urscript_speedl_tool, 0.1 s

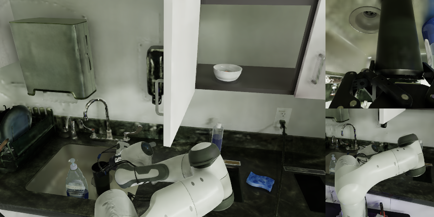R -319 844 975, -73 61 30, -40 -4 -91, 88. Camera 835, 0 45 89, 100 0 0

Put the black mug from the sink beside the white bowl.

speedl(in_tool([0.000, 0.000, 0.000, 0.02, -0.03, 0.01]), a=5)
rq_move(116)
